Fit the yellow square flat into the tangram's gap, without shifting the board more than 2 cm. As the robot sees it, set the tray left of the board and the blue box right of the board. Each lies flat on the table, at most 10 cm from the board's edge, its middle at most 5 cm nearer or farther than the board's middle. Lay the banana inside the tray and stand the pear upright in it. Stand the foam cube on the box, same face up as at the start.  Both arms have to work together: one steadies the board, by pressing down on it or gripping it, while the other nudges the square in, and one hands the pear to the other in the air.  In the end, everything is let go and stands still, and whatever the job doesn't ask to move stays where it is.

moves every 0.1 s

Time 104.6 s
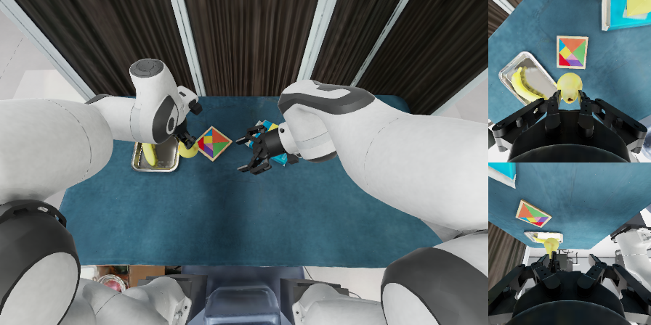C565 R494664330418557495506500400085e556550244 L446676348499600502580502440036e437550248

R507496505499503498500 L469500526
R503497504 L475499521
L473500522
L473499523
R499503500 L470499526
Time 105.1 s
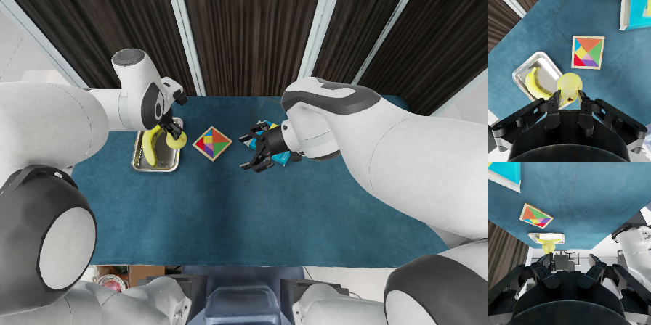C565 R495663331418557497504500400085e556550243 L434677358498600502580502440036e437553255

R499503500 L475498521
R499503500 L474500522
R499503500 L473502523
R499503500 L471503525
R499503500 L477502521
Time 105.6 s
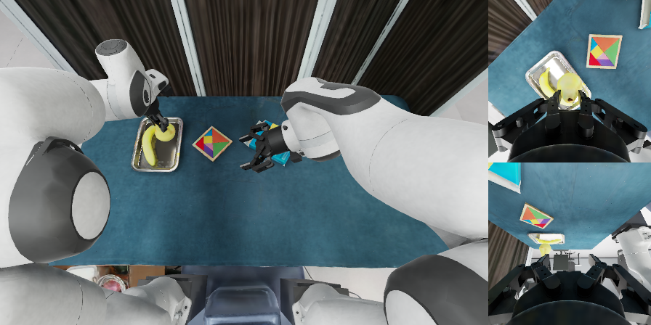C565 R495663331418558497504500400085e556550243 L422678366498600502580502440036e437556264

R498502500 L482509517
R498502501 L489513513
R498501501 L493515510
L495514509
L498511508
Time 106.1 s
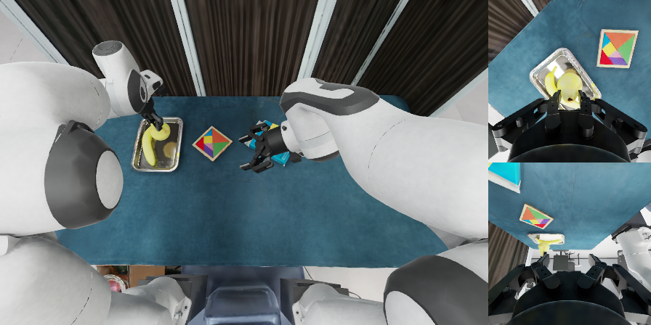C565 R495663331419558497504500400085e556550243 L416684370498600500580501440036e437560271

L500508506
L503506504
L504504503
L505504503
L505504503
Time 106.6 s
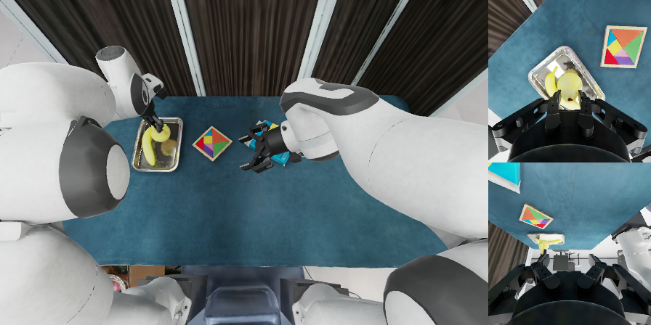C565 R495663331419558497504500400085e556550243 L415689371498600500580501440035e437563274

L505503503
L506500503
L506497503
L506495503
L506494502
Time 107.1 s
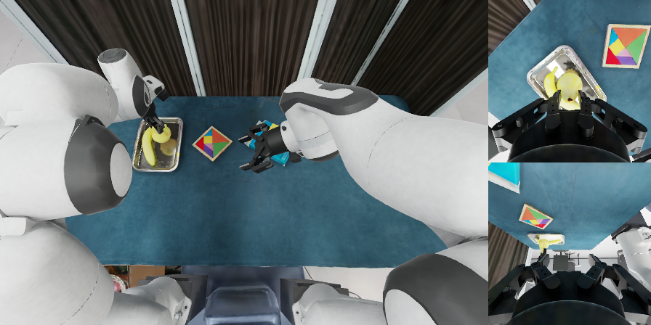C565 R495663331419558497504499400085e556550243 L415691371498600500580501440035e437563275

L506494502
L505495501
L504496500
L502496498
L501497498
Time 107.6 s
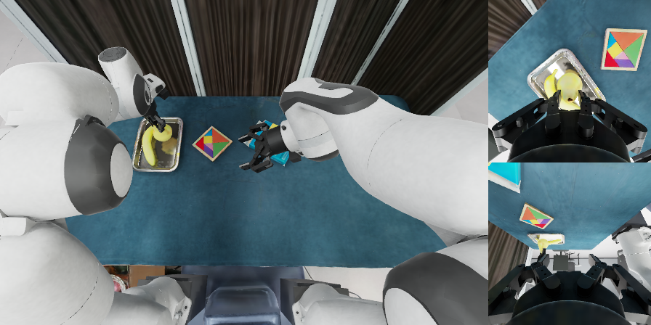C565 R495663331419558497504500400085e556550243 L416690373499600501580501439035e437563275

L501497497
L501497497
L501497497
L500498497
L500499497
L500500497
L500501498
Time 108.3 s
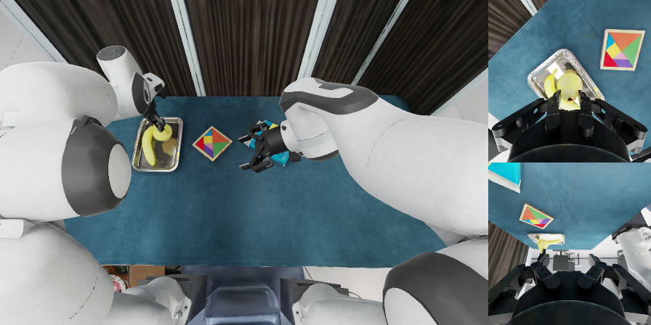C565 R495663331419558497504500400085e556550243 L416689372499600500580501440035e437563275

L500501498
L500501498
L500501498
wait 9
L500505501
L500509501
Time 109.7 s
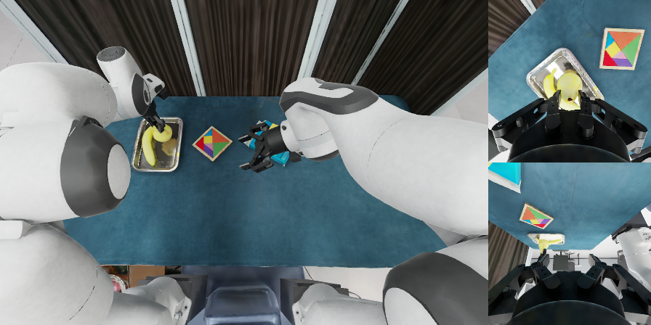C565 R495663331419558497504500400085e556550244 L416690371499600500580501440035e437563274

L500512501
L500515502
L499517503
L499519504
L498517505
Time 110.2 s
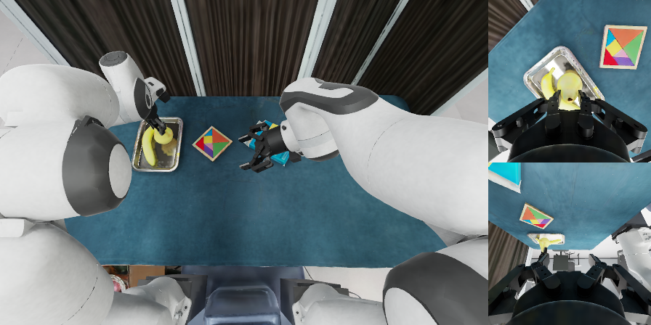C565 R495663331419558497504500400085e556550244 L417692370499600500579501439035e437563275

L498514505
L499510506
L499507506
L499506506
L499506506
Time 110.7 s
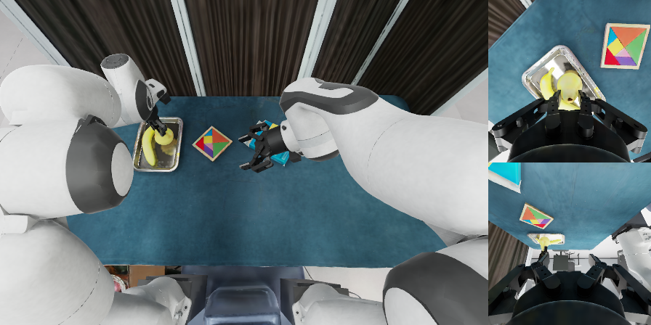C565 R495663331419558497504500400085e556550244 L416694370499600500580501439035e437564276

L499506506500500500527
L499505506500500500527
L499503505500500500527
L499501505500500500519
L499499503500500500507
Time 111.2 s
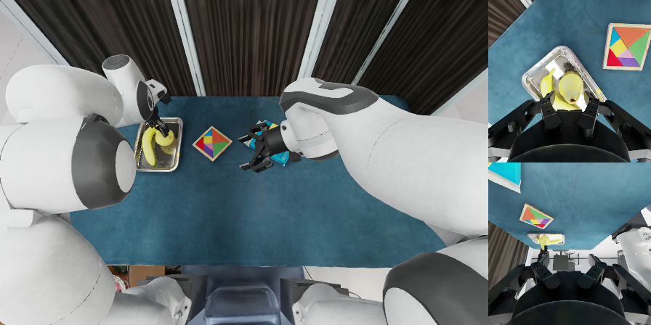C565 R495663331419558497504500400085e556550244 L416696372499600500580501439062e437565277

hold
L501492499
L501485498
L501471497
L501457496
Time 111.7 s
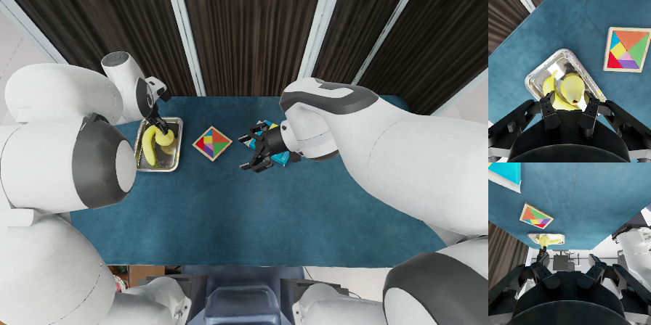C565 R495663331418558497504500400085e556550244 L416693374500600501579501439062e437565277

L501445494
L499438492
L497445490
L496455488498499503500
L497473488498499503500
